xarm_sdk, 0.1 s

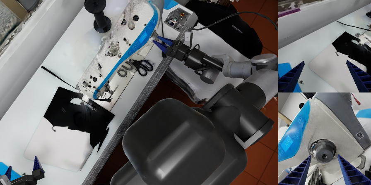R 377 -339 103, 97 25 0, 18 -67 -72, 66. L 339 414 202, 74 -33 -58, -37 -93 5, 103. Camera 137 -3 1114, 11 -10 -99, -68 -74 0
right.set_servo_cartesian([377.0, -339.3, 103.1, -89.6, -44.0, -75.8])
right.set_gripper_position(546)
left.set_servo_cartesian([339.1, 413.6, 201.9, 175.0, -54.2, -17.4])
left.set_gripper_position(850)

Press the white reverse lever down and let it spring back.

right.set_servo_cartesian([371.3, -340.7, 104.1, -89.6, -44.2, -75.6])
